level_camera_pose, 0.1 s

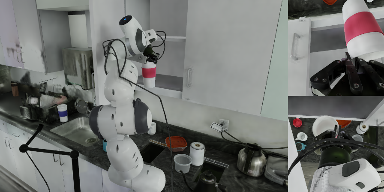R 60 193 1219, 42 65 63, -77 -10 62, 10. Camera 887, 0 31 95, 100 0 0
R515548555542565563423490562010

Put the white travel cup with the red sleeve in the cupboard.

R518545573547567557430489571000
